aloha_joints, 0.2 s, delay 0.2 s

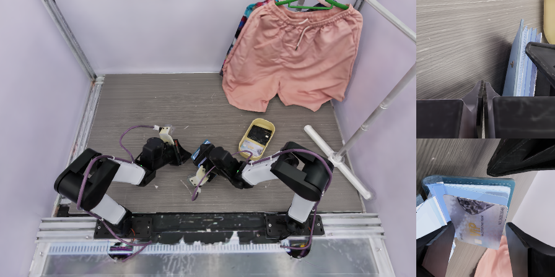R joints 55 100 34 30 6 -87, 278 9 44, 54 62 -57, 37 44 82, 61. L joints -30 90 20 42 13 -32, 278 78 37, 63 -63 -45, -34 -75 57, 0. Camera -175 -11 949, 50 1 -87, -1 -100 -2
[-0.517, 1.568, 0.344, 0.740, 0.224, -0.560, 0.00, 0.963, 1.737, 0.602, 0.518, 0.102, -1.520, 0.68]

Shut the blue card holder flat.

[-0.599, 1.573, 0.359, 0.742, 0.145, -0.623, 0.00, 0.963, 1.737, 0.602, 0.519, 0.102, -1.520, 0.65]
